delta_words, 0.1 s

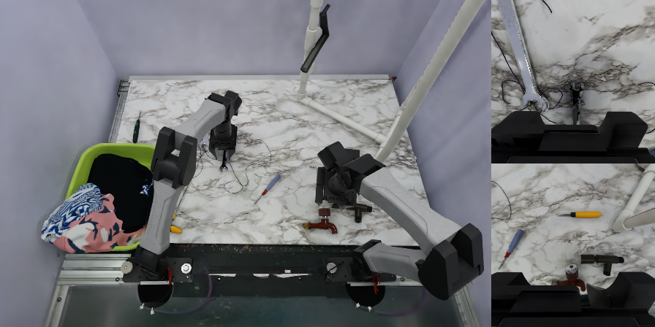R 255 851 332, 4 97 26, 99 -1 -13, 60. L -79 935 546, -2 100 5, 100 2 -6, 41. Camera 948, 0 87 49, 100 0 0

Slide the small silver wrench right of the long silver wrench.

R right 0 tipaway 0 open 1 L right 6 down 2 away 12 tipaway 3 tipright 1 close 1
